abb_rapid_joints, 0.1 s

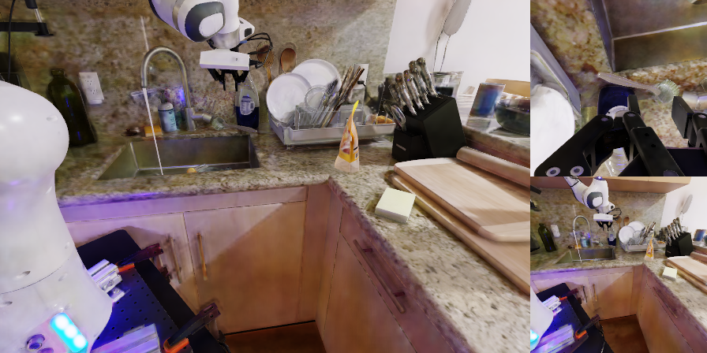R joints 27 10 -1 -116 31 155 -42, 627 320 230, 36 41 -84, -68 73 6, 37. Camera 46 -433 370, 62 63 -46, 71 -71 -1
MoveAbsJ [26.6,10.0,-1.0,-116.1,31.1,154.6,-42.2], vmax, fine, tool0;
g_MoveTo 36.8;

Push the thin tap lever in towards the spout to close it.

MoveAbsJ [29.0,17.5,3.1,-111.2,33.9,163.1,-43.4], vmax, fine, tool0;
